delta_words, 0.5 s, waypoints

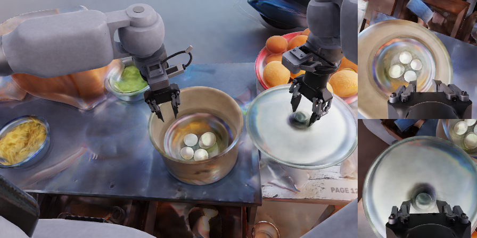R 225 621 454, -3 100 -2, -48 0 88, 55. L -125 633 500, 1 100 0, -97 1 -24, 34. Camera 856, -12 78 61, 99 15 0

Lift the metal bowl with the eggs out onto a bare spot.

R right 1 up 1 tipaway 0 close 41 L right 12 down 2 away 2 cw 1 tipleft 2 open 1
